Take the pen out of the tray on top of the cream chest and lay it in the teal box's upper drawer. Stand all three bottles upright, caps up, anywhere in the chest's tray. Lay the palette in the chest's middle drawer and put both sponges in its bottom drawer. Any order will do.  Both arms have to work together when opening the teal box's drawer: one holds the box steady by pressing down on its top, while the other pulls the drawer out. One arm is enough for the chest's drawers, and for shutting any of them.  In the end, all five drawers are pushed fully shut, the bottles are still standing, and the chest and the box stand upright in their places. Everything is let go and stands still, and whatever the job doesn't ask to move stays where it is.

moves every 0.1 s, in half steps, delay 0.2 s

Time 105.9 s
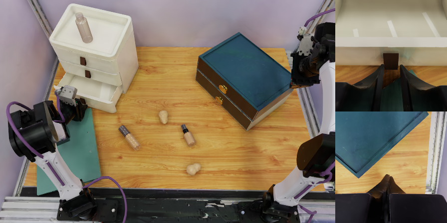C560 R599676379503588547600501493000 L409732397531531590594500467032

L488516500497492502500
L488516500497492502500
L488516500497492502500
L484496482497494502500
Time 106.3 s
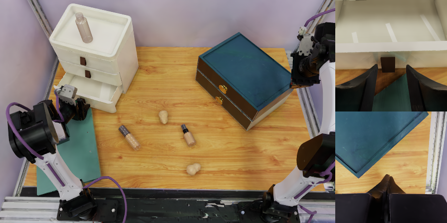C560 R599676379503588547600501493000 L409730397533529590594500466043

L482476464496496500500
L497464443
L510450433
L540460428501504502508
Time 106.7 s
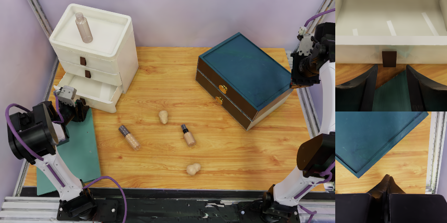C560 R599676379503588547600501493000 L408730394530532590595499469043

L558480426500506500508
L569494429494504499509
L570494435492502498500
L577488450488500500506
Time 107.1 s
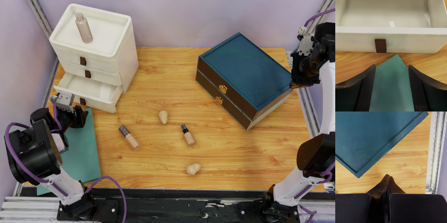C560 R599676379503588547600501493000 L411724383528531591596501471051

L579488456481494500500
L580496462473490498505
L580506462462484495500
L576518463453478496500
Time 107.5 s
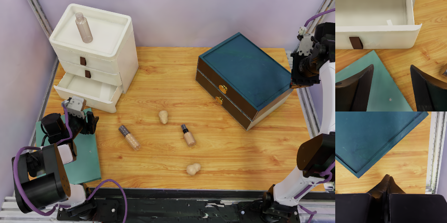C560 R599676379503588547600501493000 L424719376530533590595503468057

L572522467448474497500
L567510479448472499500
L563498487452470502500
L561498493450468503505
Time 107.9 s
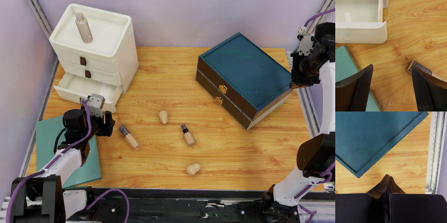C560 R599676379503588547600501493000 L440719371529548583595496469059

L561504493448466504505
L562512497444466504505
L563512499443468507500
L564510505443468507500
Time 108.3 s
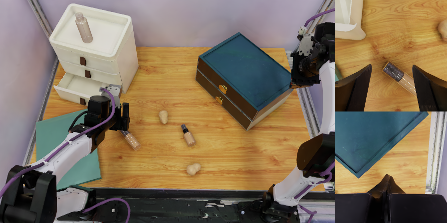C560 R599676379503588547600501493000 L454717372522565573597491478063

L565512507443470507500
L565514507443470507500
L564516505441472508500
L563516503440472509505
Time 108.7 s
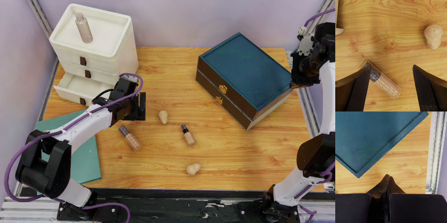C560 R599676379503588547600501493000 L467717376514582556599489491064

L563516503440474509505
L538512488453480508500
L531512481455484507500
L527510476456486509500
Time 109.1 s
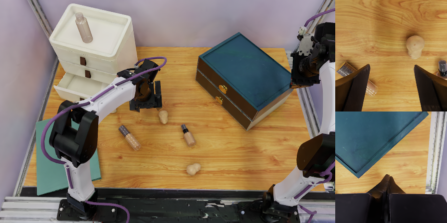C560 R599676379503588547600501493000 L479719383507593536599490505069

L537504491459488506500
L529508487468492506500
L518510472466492507500
L513502471468494506500
